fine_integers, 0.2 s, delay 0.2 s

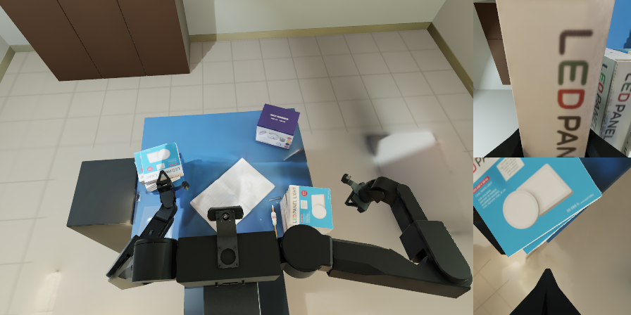R 210 -473 305, 6 34 -94, 71 -68 -20, 0. L 466 299 170, 97 23 1, 1 0 -100, 37. Camera -139 -20 1330, 50 -3 -87, -7 -100 -1
20988,-47334,30462,-26159,-10716,-2692,0,46634,29890,16959,-13080,10243,-10430,3664

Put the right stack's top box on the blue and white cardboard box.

21008,-47313,30482,-26155,-10720,-2697,0,46464,34037,13606,-13305,9883,-9900,3456
